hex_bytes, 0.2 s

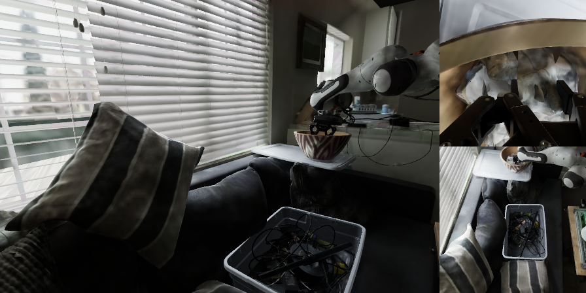R 573 242 1223, -2 95 31, -92 -14 37, 45. Camera 392, -1 21 98, 100 3 0

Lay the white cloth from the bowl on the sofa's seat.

7A88126EF7EB7B77FDF24
